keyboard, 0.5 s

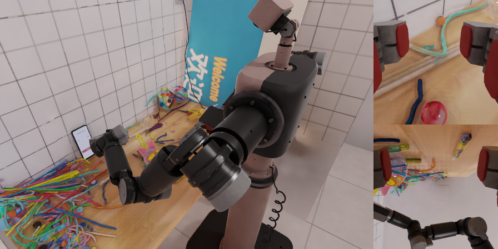R 21 734 849, -62 42 -66, 73 1 -68, 106. L -362 732 978, -13 49 86, 99 0 15, 66. Camera 788, 0 56 83, 100 0 0

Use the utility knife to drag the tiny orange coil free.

R> d12 r4 s40 k4 q1 j4 L> x1
